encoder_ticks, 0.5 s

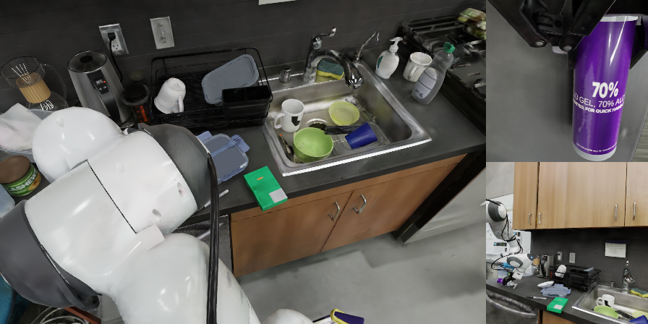R joints 25 25 -7 -119 74 133 49, 537 313 146, -1 71 -71, -100 -1 0, 47. Camera 0 19 927, 57 -21 -79, -34 -94 1
2337,2337,1971,690,2894,3557,2607,47

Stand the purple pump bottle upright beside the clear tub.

2343,2279,1960,677,2849,3541,2666,7
